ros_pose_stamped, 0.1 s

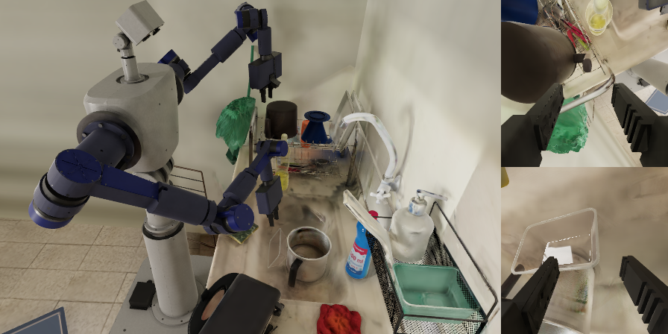R 427 21 17, 20 -23 -95, 30 94 -17, 44. L 373 293 390, 6 8 -99, -52 -85 -10, 36. Camera 428 -862 857, -8 82 -56, 99 10 0
right_pose: {position: {x: 0.4267, y: 0.0209, z: 0.0171}, orientation: {x: 0.140, y: 0.978, z: -0.101, w: 0.114}}
right_gripper: {position: 0.0439}
left_pose: {position: {x: 0.3728, y: 0.2926, z: 0.3898}, orientation: {x: -0.961, y: 0.273, z: -0.018, w: 0.047}}
left_gripper: {position: 0.0360}

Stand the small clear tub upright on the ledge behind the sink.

right_pose: {position: {x: 0.4266, y: 0.0210, z: 0.0174}, orientation: {x: 0.138, y: 0.978, z: -0.102, w: 0.115}}
right_gripper: {position: 0.0444}
left_pose: {position: {x: 0.3720, y: 0.2938, z: 0.3866}, orientation: {x: -0.961, y: 0.272, z: -0.014, w: 0.048}}
left_gripper: {position: 0.0366}
